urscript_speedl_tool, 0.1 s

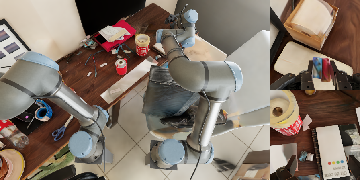R 243 853 862, -27 90 34, 79 0 61, 87. L -639 961 555, 26 85 46, 87 0 -48, 30. Camera 1032, 1 89 46, 100 -2 0

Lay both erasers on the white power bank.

speedl(in_tool([-0.063, 0.097, 0.231, 0.14, 0.08, -0.27]), a=5) # right
rq_move(0) # right
speedl(in_tool([0.000, 0.000, 0.000, 0.00, 0.00, 0.00]), a=5) # left
rq_move(254) # left
